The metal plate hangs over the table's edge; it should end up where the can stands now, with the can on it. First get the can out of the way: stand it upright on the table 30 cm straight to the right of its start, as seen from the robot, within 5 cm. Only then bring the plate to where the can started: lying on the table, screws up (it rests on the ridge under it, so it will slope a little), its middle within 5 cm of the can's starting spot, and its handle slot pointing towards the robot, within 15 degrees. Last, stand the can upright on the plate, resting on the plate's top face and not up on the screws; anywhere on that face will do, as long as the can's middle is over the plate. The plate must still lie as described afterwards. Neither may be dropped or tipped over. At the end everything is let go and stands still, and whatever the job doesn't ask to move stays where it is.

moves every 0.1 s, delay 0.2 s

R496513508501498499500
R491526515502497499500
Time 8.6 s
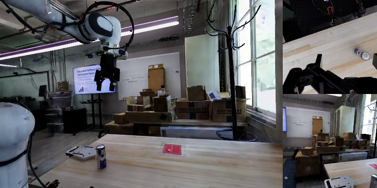C502 R458505399484598487419495558086e393441316

R484546527503495498500
R478561536504493497500
R473571541504492497500
R471575542504492496500
R471575542504493496500
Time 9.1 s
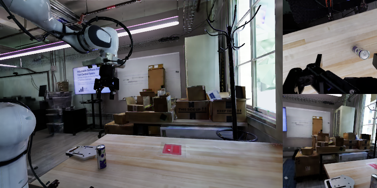C502 R454521409488599489414495551086e395440318

R472574542505494497500
R472572542505494497500
R473572542505494497500
R473572543505494497500
R473573544504493497500
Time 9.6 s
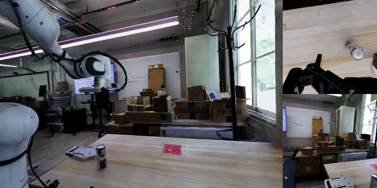C502 R444549425495600494408498540086e399438329

R476568541504494497500
R478563538503495498500
R484547529502497499500
R489532521502499499500
R495515515
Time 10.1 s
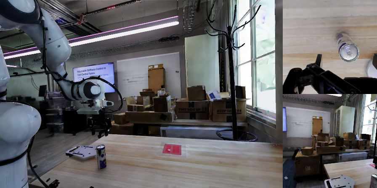C502 R435574438500600499405500530086e404438347

R498504511
R500498508
R499496507
R499497506
R499497505
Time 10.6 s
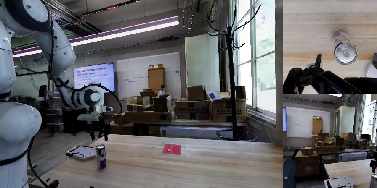C502 R434579441500600499404500529086e405439354

R499498504
R498499503
R499499501
R499500500
hold
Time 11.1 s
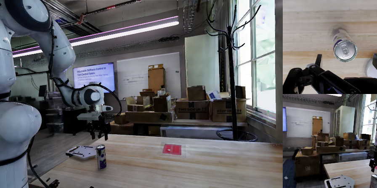C502 R434578442500600500405500531086e406439356

hold
R499510502
R499521504
R499535504
R500545503
R500540502
R500536501
R500530502
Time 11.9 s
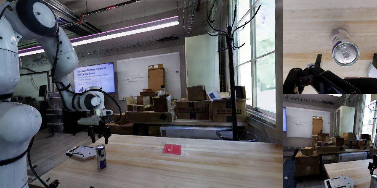C502 R434588443500600500405500531086e407441362

R501521502
R501516503
R501509502
R501505502
R501502502
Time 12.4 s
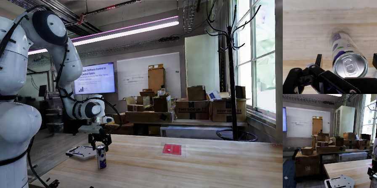C502 R434596443500600500405500531086e410444370

hold
R500500501500499500460
R500501500500499501460
R500501500500499501460
R501501500500499500460
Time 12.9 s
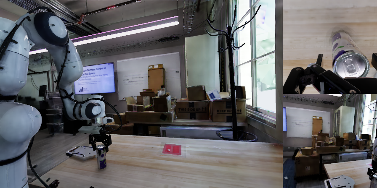C502 R434597443500600500405500532074e410445371

R502501500500498500460
R502500499500498500460
R502500499500498500460
R502500499500499500460
R502500499500500500460
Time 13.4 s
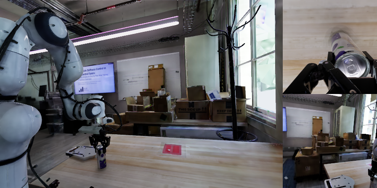C502 R433597443500600500405500531053e410445371

R502500499
hold
hold
hold
R500492499
R500485499
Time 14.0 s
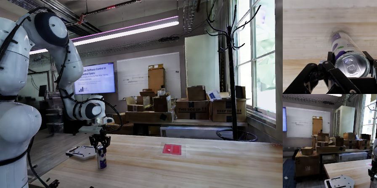C502 R434597443500600500405500531053e410445371

R499477500
R499470500
R498472499
R498477498
R498483497
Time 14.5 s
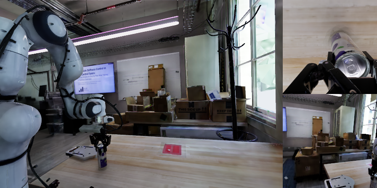C502 R434594444500600500405500531053e410444369

R497488496
R497489496
R498490496
R498492497
R498496498
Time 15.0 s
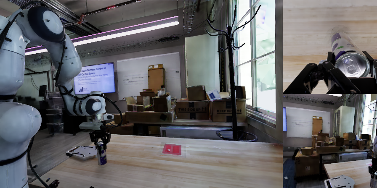C502 R434590444499600500405499531053e409443366

R498499498
R499501498
R499502500
hold
R500501502
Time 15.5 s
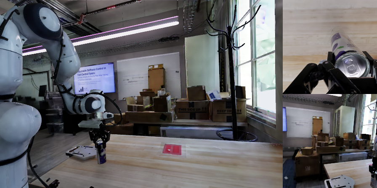C502 R434589443499600500405499531053e408442364

R500501502
R500501502
R501501502
R501501502
R501501502
R515501497
R529501493
R553501485
R572500479
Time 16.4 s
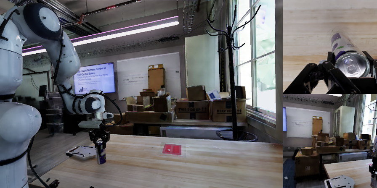C502 R435589442500600500405500531053e409442364

R584500476
R587500476
R585502477
R582503478
R581504480
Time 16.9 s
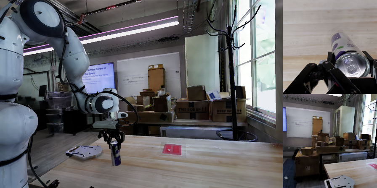C502 R464588432502600501405501532053e415443363

R582505480499499503490
R580507481499499503490
R578508482
R560518489
R543526494
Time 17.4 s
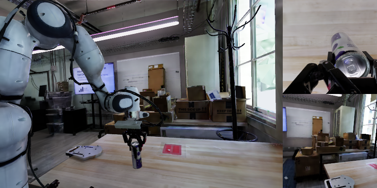C502 R494587422502600499405502532053e424446366

R523529501
R511528504
R506522507
R505517507
R505511506503499500490
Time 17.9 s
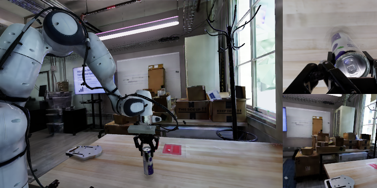C502 R504595419500600497405501531053e431451371

R505507505503499500490
R505505504503499500490
R505504504
R504504504503500501533
R504504503503500501533
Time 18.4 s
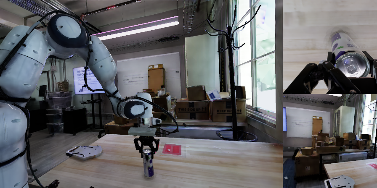C502 R504596420500600497405501531053e432452373

R504504502502500501533
R503505501501500501526
R501505500500500500517
R499505500500500500507
R499503500
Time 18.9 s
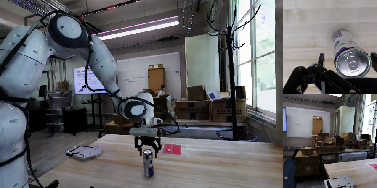C502 R506596420500600500405500531087e433453373

hold
hold
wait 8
R499484500
R499469500
R491447503
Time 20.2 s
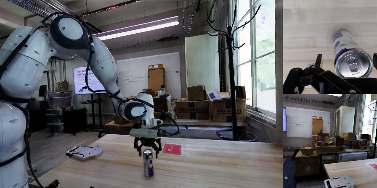C502 R506597421500600500405500531086e432452372

R482430505
R458444515
R437464524
R420489529497501501500
R413505531496501501500
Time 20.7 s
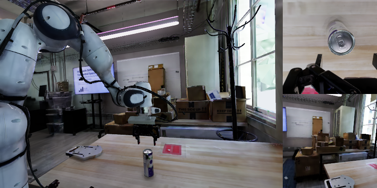C502 R500579427500600503404499529086e425447366

R414511530496501500500
R419511530497502498500
R423509531498502498500
R424508531498502498500
R425508532498502498460
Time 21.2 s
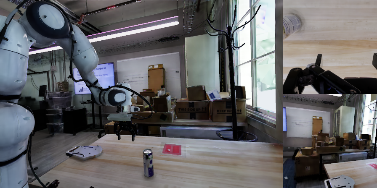C502 R468582443497600501404497529086e416444366

R426509532499502497460
R427512533499502497460
R428516534499502497464
R429519535498502497473
R430521538498502497483
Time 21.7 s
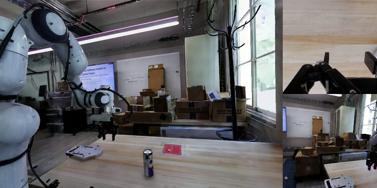C502 R438584457497600501404497528054e410445371

R430522541498502498493
R430523543499502498500
R431524544499503497500
R431525544499503497500
R430525545498502497500
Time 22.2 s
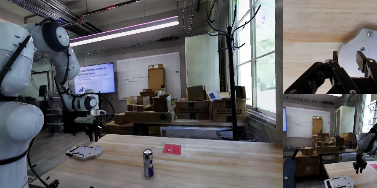C502 R409589471497600501404497528037e404449381

R430525545498502497500
R430525544498502497500
R430525543497502497500
R430525543497502497500
R430526544497502496500
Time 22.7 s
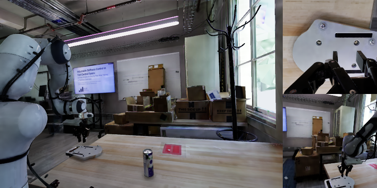C502 R381595487497600502404496529037e396459393

R436525541497502496500
R441524538498502496500
R458521530498502496500
R473517522498502496500
R489513513498502496500
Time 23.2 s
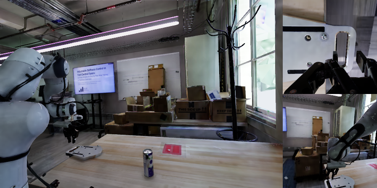C502 R355601500496600501404496528037e387470403

R498509507498502495500
R502507502498502495500
R502505500498502495500
R502505498498502495500
R502506497498502496500
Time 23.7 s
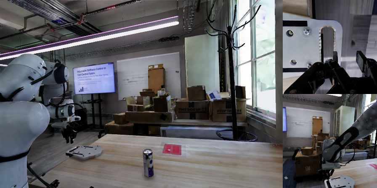C502 R352603504496600501404496528037e384476407

R501506498499502497500
R500504499
R500502499
hold
hold
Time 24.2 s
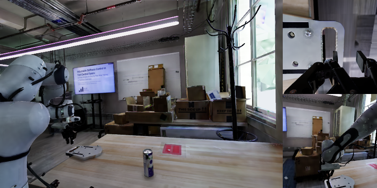C502 R352605504499600500405499530037e384477407

R502499500
hold
hold
hold
hold
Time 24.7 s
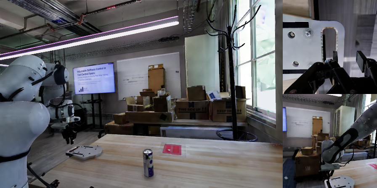C502 R353604504499600500405500531037e384477408

hold
R502508500
R505517502499500499500
R505524502
R504528503
R501529505
R499528506
R498527507
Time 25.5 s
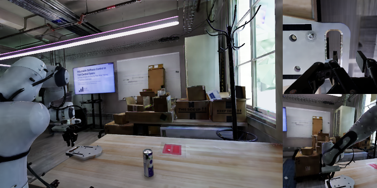C502 R354611503501600497405502531037e383480409

R498527507
R499525508
R499522508
R499515508
R499509507
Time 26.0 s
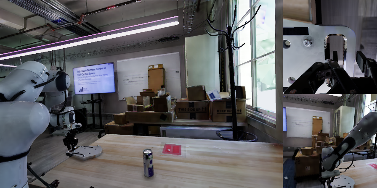C502 R355620502501600497405502531037e383485412

R498505507
R498503507
R498502506
R499503506
R499503504502500501463
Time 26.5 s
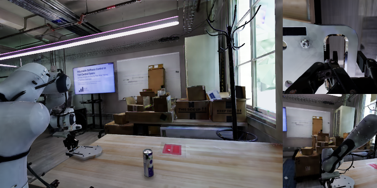C502 R355621503501600498405502531037e383487412

R500503503502500501463
R500502501501500500466
R500501500500500500476
R500500500500500500481
R500500500500500500481
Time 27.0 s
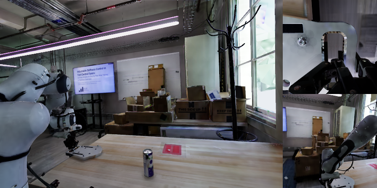C502 R354622504500600500405501531019e383488413

R500500500500500500481
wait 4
R501493499501500503490
R501485499502500506490
R502477499503500509490
R502470499504500512490
R502463497504499514490
R503457496503499514490
R503461495502498510490
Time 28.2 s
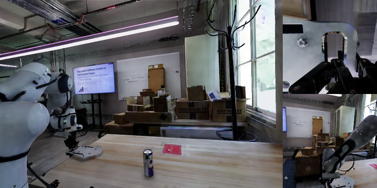C502 R354621505494600503406494532020e386486413

R502467494502498507490
R501474493501498505490
R500477493501498504490
R500478494501498504490
R500478495501499504490
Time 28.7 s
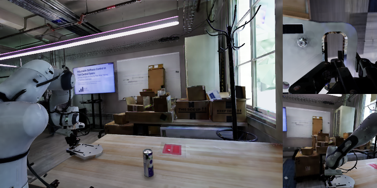C502 R355617505488599504406488532020e390482411

R500479496501499503490
R500482497
R500487498
R500492499
R499497500
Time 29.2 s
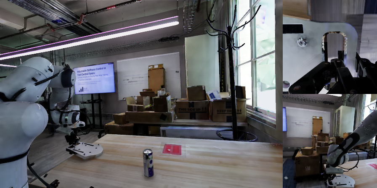C502 R355612504485599505406484530020e392479410

hold
R499502502
R498502502
R498502502
R499502502
R499502502
R498502502
R499502502
R499502502
R505502489499496500490
R511502476499491500490
R517502462500486500490
R525501452500482500490
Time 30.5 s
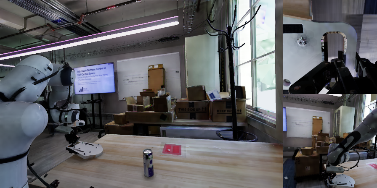C502 R355611503485599504405484528020e393476408

R532498449501482500490
R537497448502481499490
R539495448502481499490
R537495450502481499490
R536494450503480499490
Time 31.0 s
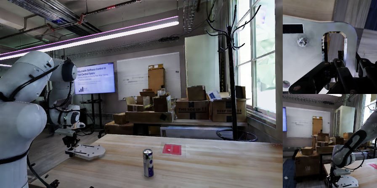C502 R361612488483599499402483509020e398471405

R536493451503480499490
R534493455503481499490
R535493455503480499490
R537493456503479499490
R534493460504481499490
